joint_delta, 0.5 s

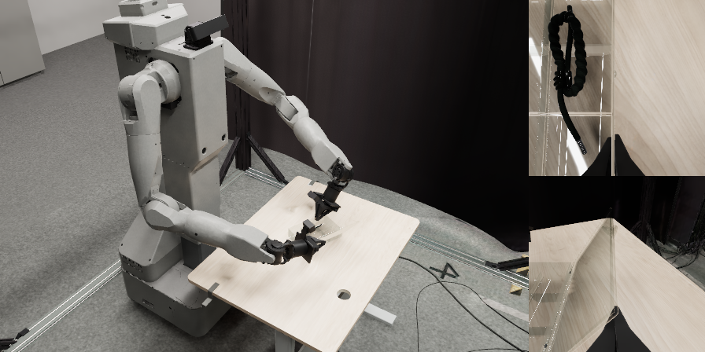R joints -16 -17 19 74 -10 -2 52, 658 -63 118, 43 87 -23, 90 -44 1, 0. L joints 31 39 -50 -79 -9 -3 77, 533 142 39, -22 -48 -85, -91 42 0, 2. Camera 1215 -1293 1323, -45 69 -56, 84 55 0

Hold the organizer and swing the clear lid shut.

R575475510671554422424500 L504496500506502494505498
